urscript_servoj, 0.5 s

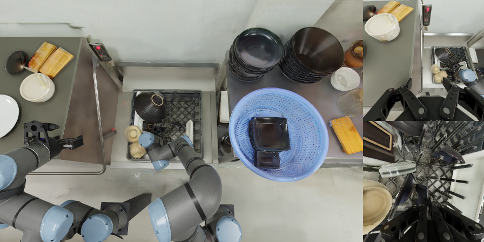R joints 119 -59 116 -142 -104 21, 414 20 82, 5 -25 -97, 14 -96 26, 8. L joints 72 -127 113 -102 -81 -17, 367 358 559, 47 2 -88, 2 -100 -1, 88. Camera 229 -89 1268, 29 1 -96, 2 -100 -1
servoj([2.0809, -1.0250, 2.0217, -2.4869, -1.8172, 0.3688]) # right
rq_move(232) # right
servoj([1.2574, -2.2248, 1.9700, -1.7753, -1.4068, -0.2992]) # left
rq_move(0) # left

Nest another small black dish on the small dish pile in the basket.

servoj([2.1369, -1.0201, 1.9644, -2.3575, -1.9313, 0.4424]) # right
rq_move(254) # right
